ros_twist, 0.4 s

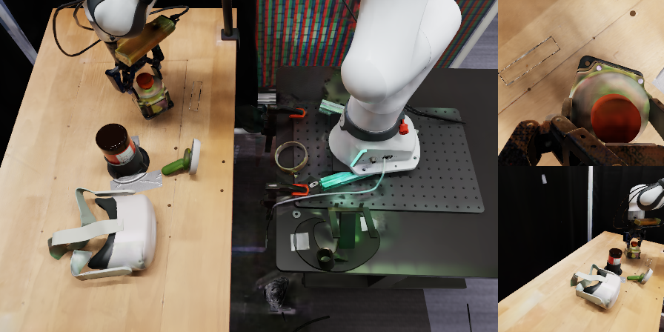R 530 -78 108, -18 13 -97, 57 82 1, 76. Camera 232 507 860, 4 -45 -89, -100 -7 0

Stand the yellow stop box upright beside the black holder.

twist: {linear: {x: 0.062, y: 0.008, z: -0.060}, angular: {x: -0.01, y: 0.00, z: 0.00}}
gripper: {position: 0.036}
